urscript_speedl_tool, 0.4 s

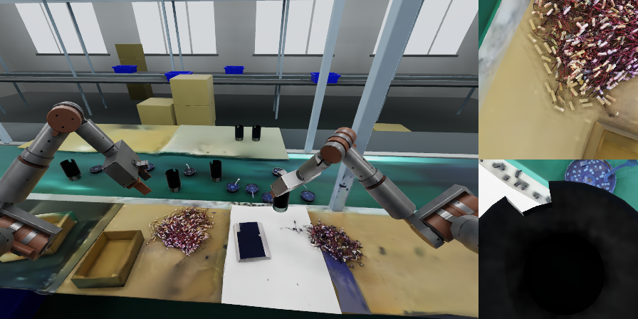R 156 480 560, -27 84 47, 86 -1 51, 65. L -319 416 523, 39 91 15, 36 0 -93, 72. Base. Camera 618, 0 52 85, 100 0 0

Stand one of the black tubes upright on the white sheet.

speedl(in_tool([0.011, -0.020, 0.032, -0.02, 0.01, 0.02]), a=5) # right
rq_move(28) # right
speedl(in_tool([0.000, 0.000, 0.000, 0.00, 0.00, 0.00]), a=5) # left
rq_move(0) # left
set_base([0.000, 0.000, 0.002])
